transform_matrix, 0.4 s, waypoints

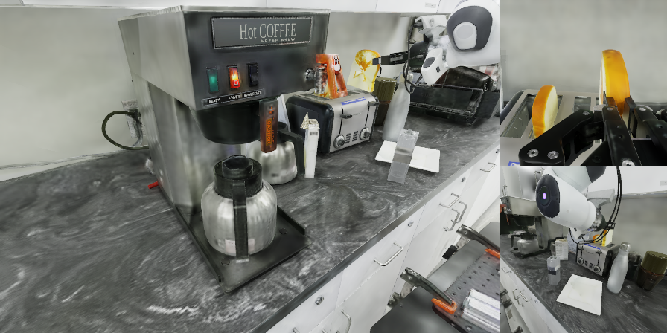R 627 -221 312, 98 6 -18, 6 -100 2, 12. Camera 57 638 418, 76 -44 -48, -52 -85 -3
matrix: 0.181 0.061 0.982 0.627 0.029 -0.998 0.057 -0.221 0.983 0.018 -0.182 0.312; gripper: 0.012

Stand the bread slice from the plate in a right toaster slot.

matrix: 0.161 0.040 0.986 0.684 0.008 -0.999 0.039 -0.224 0.987 0.001 -0.161 0.308; gripper: 0.000
